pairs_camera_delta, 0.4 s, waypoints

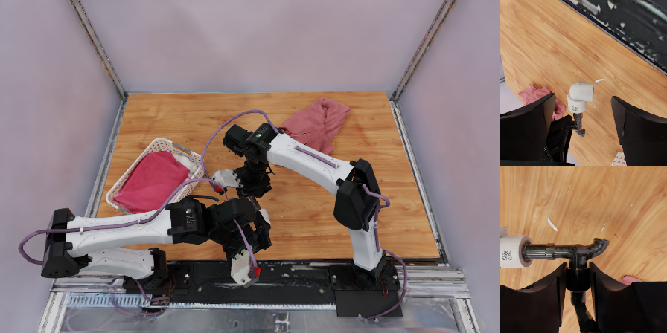R 16 76 913, -22 63 74, -44 -75 50, 29. L 16 184 806, 62 43 65, -74 60 31, 74. Camera 953, -1 -52 -86

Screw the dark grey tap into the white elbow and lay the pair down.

R: position x=-47 y=+19 z=+49 rotation rx=-9.0 ry=-14.5 rz=+14.6 grip=-29 | L: position x=-15 y=-34 z=-28 rotation rx=+3.0 ry=+2.4 rz=-3.9 grip=+1
